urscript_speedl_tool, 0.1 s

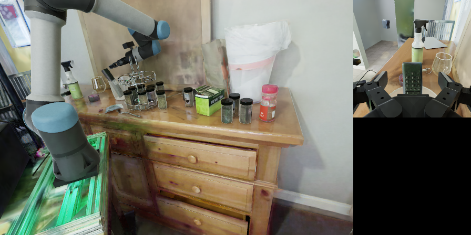R -389 153 1082, -94 28 19, 20 0 98, 85. Camera 355, -5 44 89, 99 12 0

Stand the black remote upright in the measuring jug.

halt
